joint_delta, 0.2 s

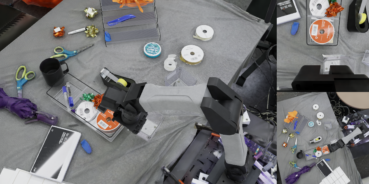R joints 16 110 82 -52 9 12, 346 84 122, 20 -10 -97, 4 -99 11, 1. Camera 55 479 1151, 32 -43 -85, -80 -59 0

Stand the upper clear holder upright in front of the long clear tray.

R520516478554521537499
